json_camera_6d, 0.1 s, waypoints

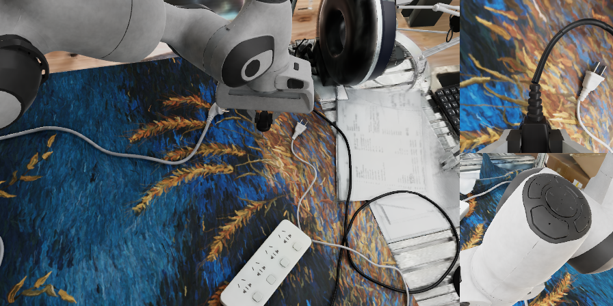R 73 -76 890, 4 66 75, 99 8 -12, 20. Camera 820, 8 -46 -88
{"arm": {"position": [0.073, -0.076, 0.890], "rotation": [0.141, -0.749, 0.647, 0.989, 0.080, -0.122], "gripper": 0.020}}

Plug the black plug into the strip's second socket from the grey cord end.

{"arm": {"position": [0.074, -0.077, 0.810], "rotation": [0.034, -0.764, 0.644, 0.999, 0.005, -0.047], "gripper": 0.000}}
